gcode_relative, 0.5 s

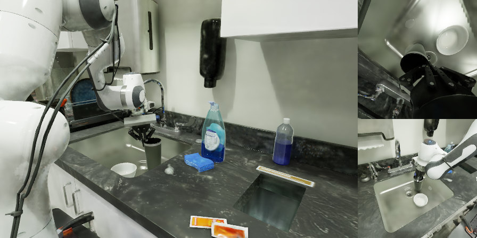R 590 231 1, 15 1 -99, -66 75 -9, 6. Camera -107 -454 405, 79 54 -28, 56 -83 -1

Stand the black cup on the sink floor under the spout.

G91 G1 X-0.3 Y-0.7 Z26.1 A-0.1 B0.1 C0.1 S0.0
